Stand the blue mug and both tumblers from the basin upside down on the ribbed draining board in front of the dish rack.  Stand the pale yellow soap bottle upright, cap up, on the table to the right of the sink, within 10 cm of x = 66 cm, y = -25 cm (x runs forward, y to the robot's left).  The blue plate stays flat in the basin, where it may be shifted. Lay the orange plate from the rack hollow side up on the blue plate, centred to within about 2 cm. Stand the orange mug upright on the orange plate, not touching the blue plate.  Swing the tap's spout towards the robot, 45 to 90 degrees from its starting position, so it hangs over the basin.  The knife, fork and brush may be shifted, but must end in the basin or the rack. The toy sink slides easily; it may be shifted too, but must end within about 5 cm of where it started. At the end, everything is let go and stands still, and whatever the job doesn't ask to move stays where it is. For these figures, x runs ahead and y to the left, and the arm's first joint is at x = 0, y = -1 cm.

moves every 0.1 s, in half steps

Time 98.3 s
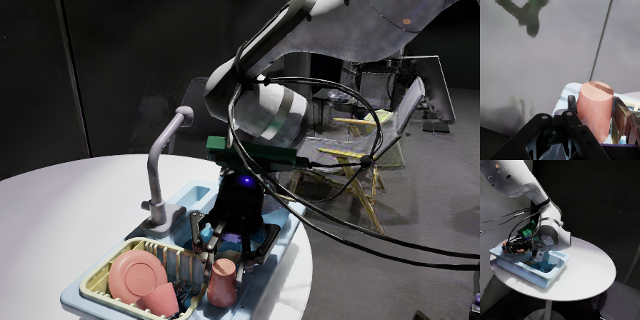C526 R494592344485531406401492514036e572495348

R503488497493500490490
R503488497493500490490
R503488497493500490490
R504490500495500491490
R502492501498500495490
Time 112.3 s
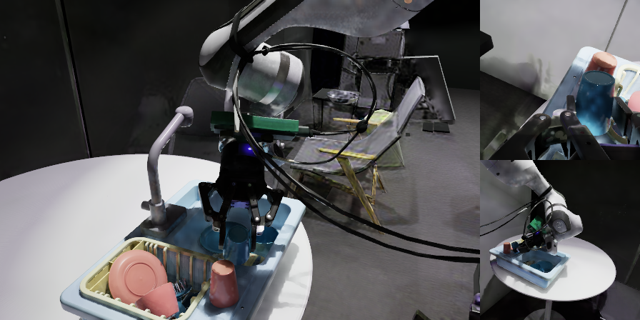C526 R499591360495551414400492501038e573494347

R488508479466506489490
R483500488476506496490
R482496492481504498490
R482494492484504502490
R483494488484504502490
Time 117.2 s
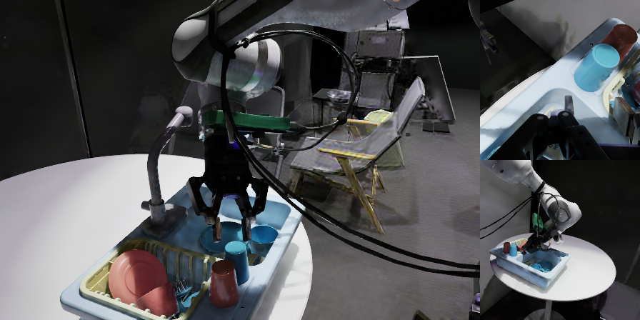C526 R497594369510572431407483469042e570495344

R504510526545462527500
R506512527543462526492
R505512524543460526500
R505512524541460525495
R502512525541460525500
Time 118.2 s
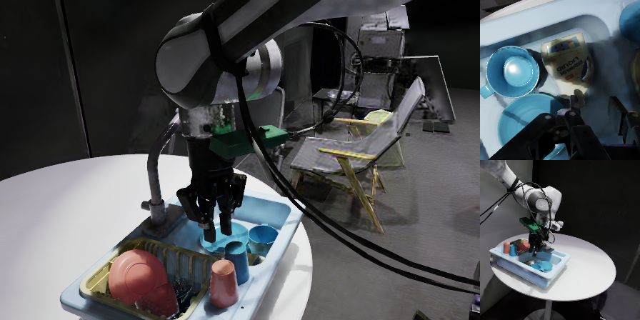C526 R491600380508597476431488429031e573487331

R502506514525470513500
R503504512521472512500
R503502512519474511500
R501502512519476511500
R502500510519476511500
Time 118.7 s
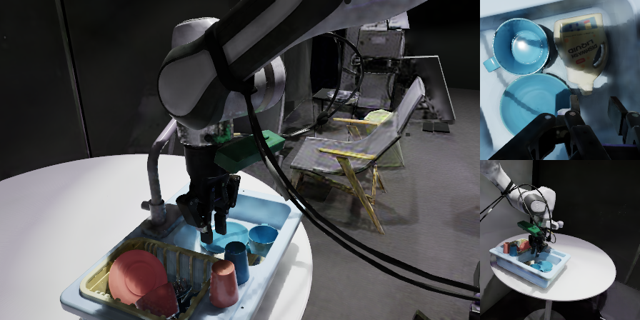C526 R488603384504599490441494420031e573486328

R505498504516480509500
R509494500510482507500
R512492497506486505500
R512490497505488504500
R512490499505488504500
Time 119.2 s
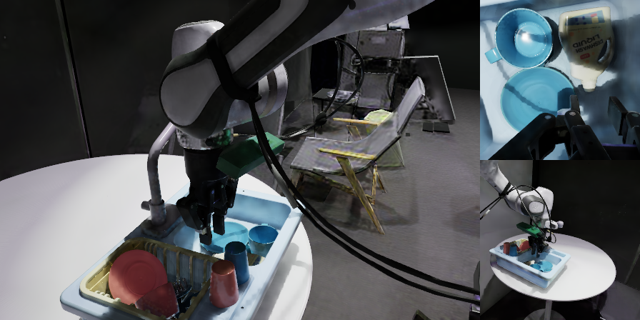C526 R488604384503600493444496417031e573485327

R512490497505488504500
R511492494503490503500
R511496494501494503500
R509498495
R504500500
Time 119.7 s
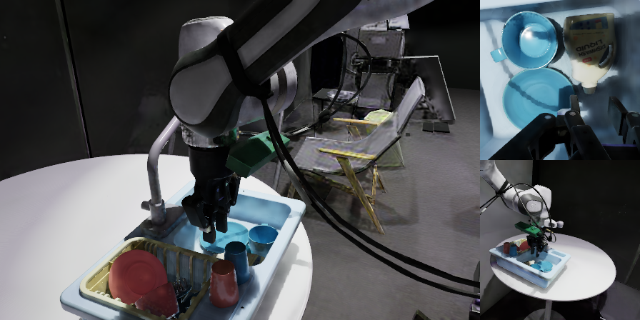C526 R489602384501600495448496414031e576483326

hold
R497502503
R495502502
R495502502
R495502502
R495502502
R495502502
R495502502
R495502502
R493520501498490505500
R490534498493480510500
R491540496491480511500
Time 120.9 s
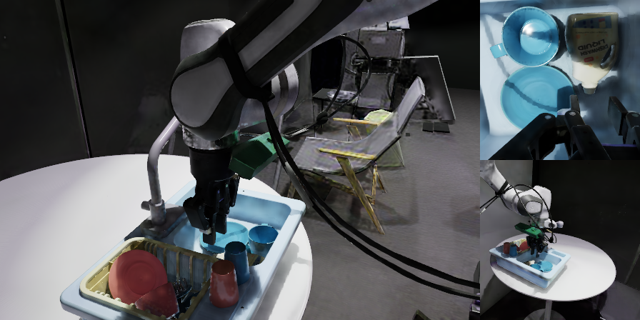C526 R489604383500600495453495412031e575483326

R495544496491486509500
R499538497492492507500
R498532495493494506500
R497528492494496504500
R497522492496498505500
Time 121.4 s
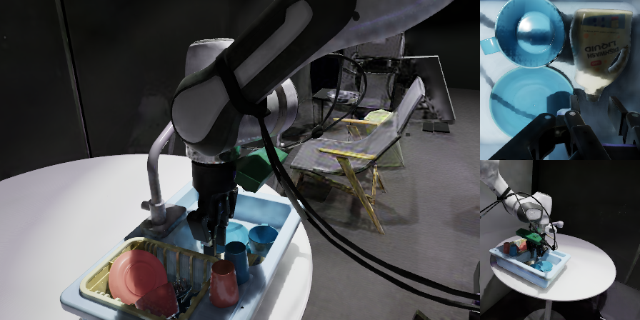C526 R489610383498600493458493409031e573485328

R496520494496500505500
R496522494496500505500
R498524495496500505500
R498520495496500505500
R500516496496500505500
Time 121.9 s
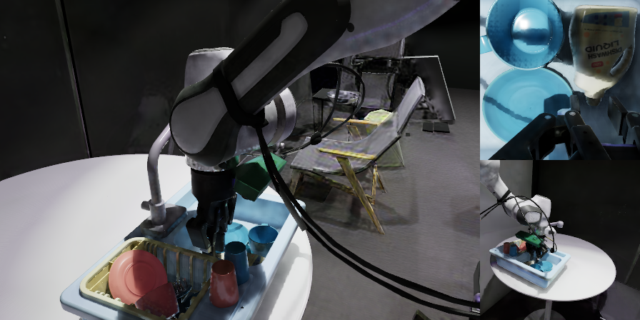C526 R488613383498600493459493409031e572486328

R500510496494500504500
R500506496494500504500
R499504497494500504500
R500504496494500504500
hold
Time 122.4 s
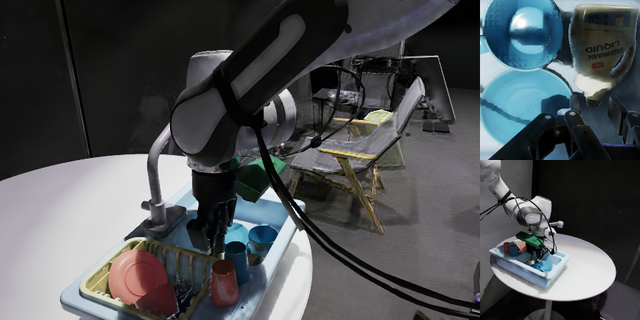C526 R488613383497600491459491409031e572487329

hold
hold
hold
hold
hold
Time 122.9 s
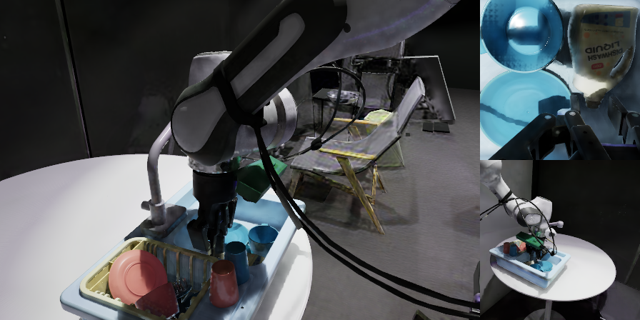C526 R488614382496599490459489409031e572487329

hold
hold
R502498501502502501468
R502498501502502501468
R503498499500500500471
R501496498500500500480
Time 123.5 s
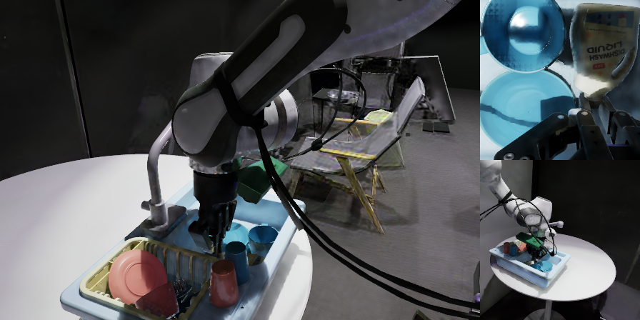C526 R488614383496599491459490409012e572487329

R501496498500500500487
R501496498500500500487
R501496498500500500487
R501496498
hold
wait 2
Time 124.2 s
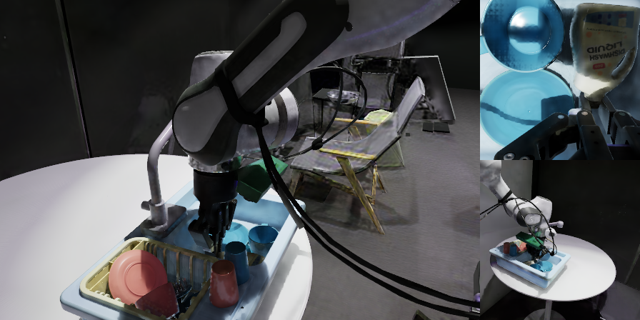C526 R488613383496599491459490409012e573486329

R502492496500502500490
R500484496502504501490
R497466497502506505490
R494452499504510511490
R492428507505508518490
R494410513507506523490
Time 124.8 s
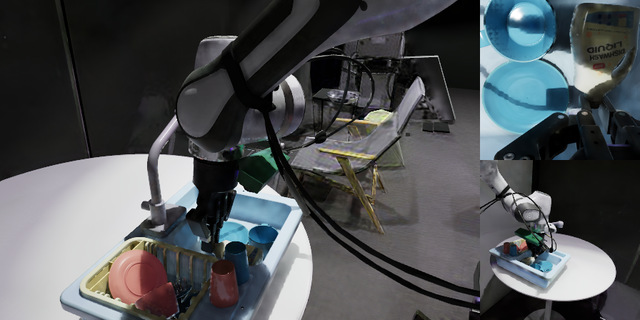C526 R486608383491599492458489410012e575483328

R502394534507498534490
R512384551509492543490
R525394575508488550490
R537408593510484551490
R542430596510484546490
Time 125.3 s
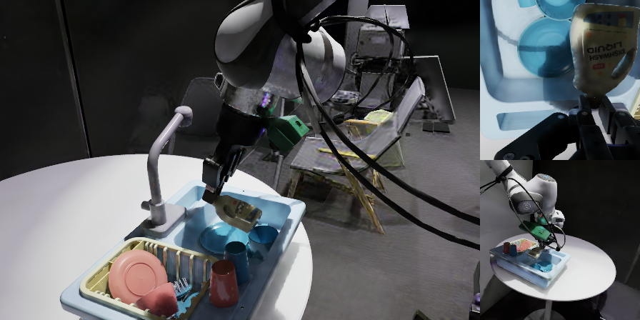C526 R487587395462592496466482408012e590473330

R540446592512484542490
R532460580512486536490
R526468578512484536490
R523472581512484536490
R522474578511486534490
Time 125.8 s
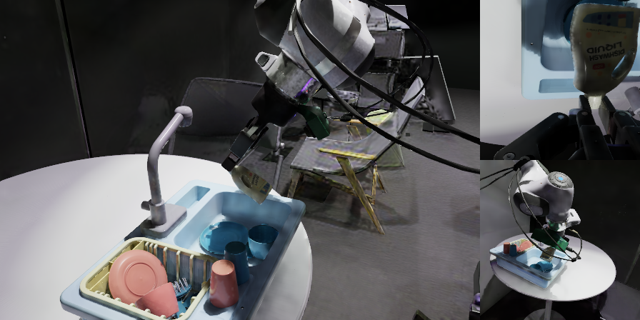C526 R494580411441581498478482404012e597470335

R523476581510484535490
R520476582510482537490
R514476576508482536490
R512484585509482539490
R509494592510482542490
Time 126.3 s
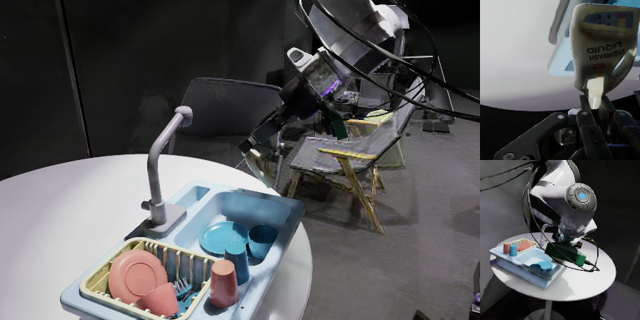C526 R501576423425566497489483402012e601470341

R502504582509484535490
R504524589509484539490
R501538590511482544490
R496534573509484535490
R500550577510484537490
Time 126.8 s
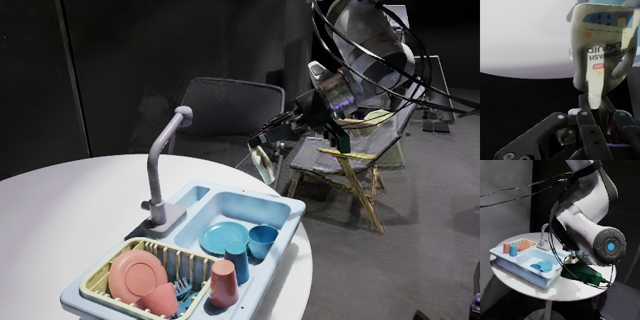C526 R505579435412546493501486401012e599476353

R499556576510484542490
R492544562509486535490
R497556565509486539490
R494558561509486539490
R491548553508488536490
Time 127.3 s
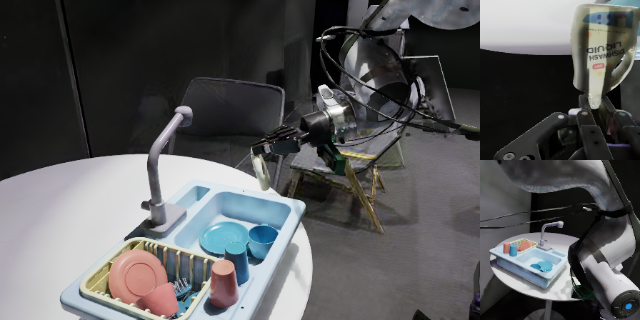C526 R507587443404527488510492401012e597487366

R495552550507488534490
R493546545506488531490
R493540541506488531490
R494534539506490527490
R492526532504492521490
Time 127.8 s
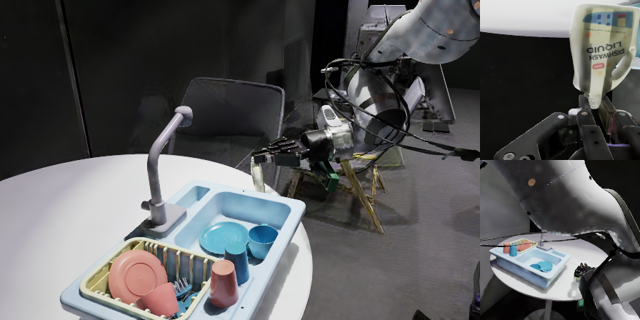C526 R508594449402512484516497401012e596499377

R495522526503494517490
R494518524502494514490
R495518522502494514490
R497520521502494514490
R499522522502494514490
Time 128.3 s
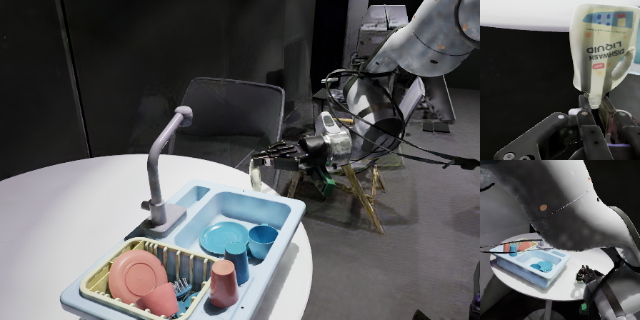C526 R507597451402508482518499402012e597505381

R500520520501494513490
R500516515501496512490
R499510513500496509490
R498506510500496509490
R499504508500496509490
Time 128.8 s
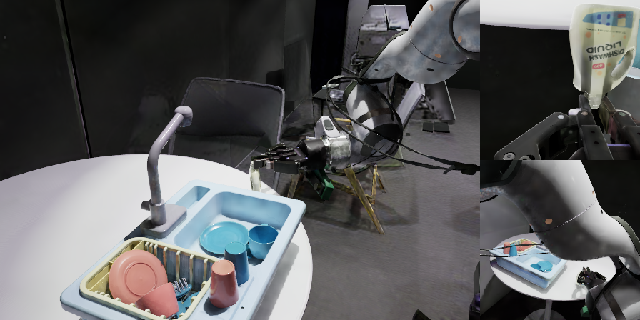C526 R507599452402505482518499402012e597509383

R499504508501496507490
R501506507499498506490
R502506505
R501504503
hold
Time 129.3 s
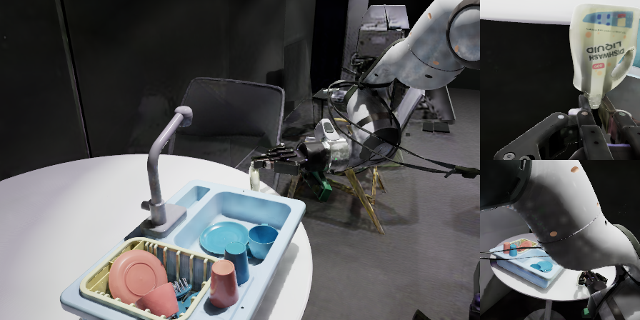C526 R508599453402502481519500402012e598512385

hold
R497498497
R499498497
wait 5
R502504496
R500508496503500499490
R500512496
R500518496504500502490
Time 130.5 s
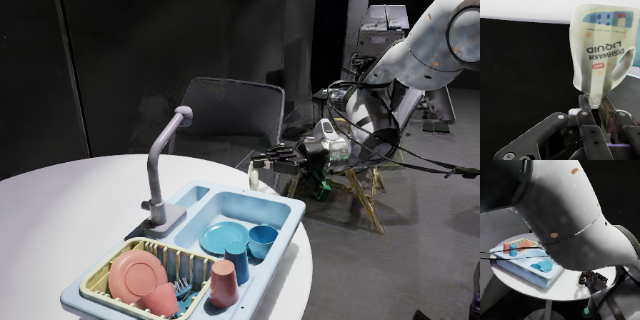C526 R507599454402502480520501402012e598513385

R500518496504500502521
R500516496502500501521
R499512497501500503521
R499506497501500503513
R498506499501500503505
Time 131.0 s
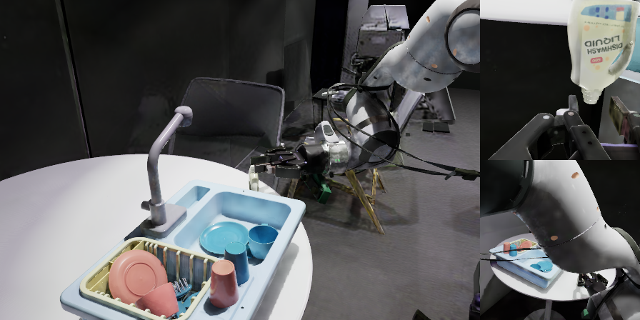C526 R507601453402502480520502402034e598513385

R498504499
R498504499
hold
hold
R500498504
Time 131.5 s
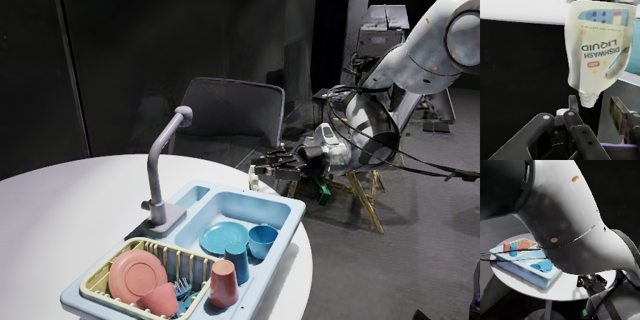C526 R507602452402501480520502402034e598514386

R500498504
R500498504
R505484504
R511470505
R520444505500492491500
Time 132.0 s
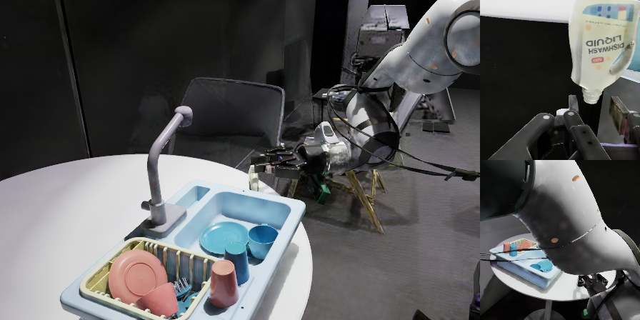C526 R507600453402500480520503402034e598513385

R529420504501484483500
R533392491500472471500
R533372480500466461500
R525358459500462456490
R515354441502460452490
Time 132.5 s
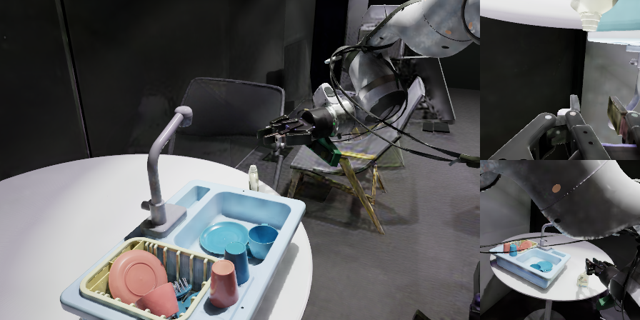C526 R512583453407512466534502406031e600504382

R508398449501472463493
R504444462499484473500
R506486476497494483500
R511512485495498487500
R513516491496500489500
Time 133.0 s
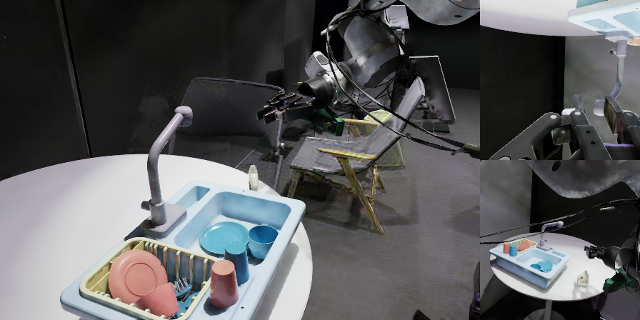C526 R511569448414524455546498411023e600496377

R511512490496500489500
R508504493497500492500
R503498493
R501496494
R500494496
